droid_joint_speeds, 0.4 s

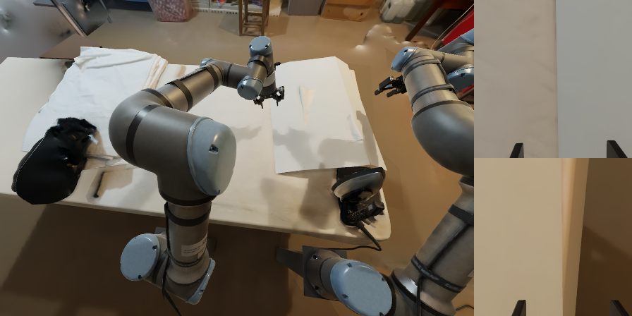R joints -107 -141 -52 -72 107 -20, 787 -594 103, 18 25 -95, 9 -97 -24, 68. L joints -104 -126 -78 -58 79 -21, 676 -57 106, 10 -21 -97, 9 -97 22, 68. Camera 78 3 769, 41 9 -91, 11 -99 -5

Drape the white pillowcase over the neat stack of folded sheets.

[0.00, 0.06, -0.04, -0.02, -0.03, 0.00, 0.01, -0.01, 0.06, -0.01, -0.05, 0.02, -0.01, 0.00]
